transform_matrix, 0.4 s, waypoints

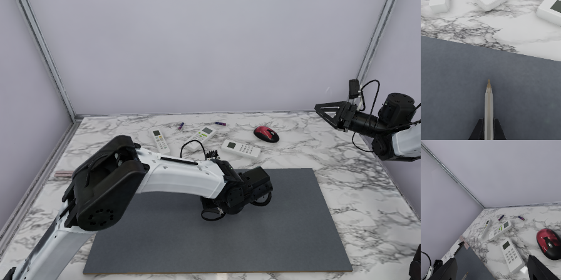R 452 -302 211, 61 79 0, 60 -46 -65, 67. L 310 21 45, 73 21 -65, 24 -97 -4, 7. Camera -186 36 656, 76 -2 -65, -3 -100 -1
right matrix: 0.519 0.602 0.607 0.452 -0.399 -0.457 0.795 -0.302 0.756 -0.654 0.004 0.211; gripper: 0.067
left matrix: 0.640 0.241 0.730 0.310 0.127 -0.970 0.208 0.021 0.758 -0.040 -0.651 0.045; gripper: 0.007

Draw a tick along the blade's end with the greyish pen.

right matrix: 0.521 0.601 0.606 0.452 -0.399 -0.457 0.795 -0.302 0.755 -0.656 0.002 0.210; gripper: 0.068
left matrix: 0.551 0.272 0.789 0.326 0.172 -0.962 0.212 0.014 0.817 0.018 -0.577 0.038; gripper: 0.000
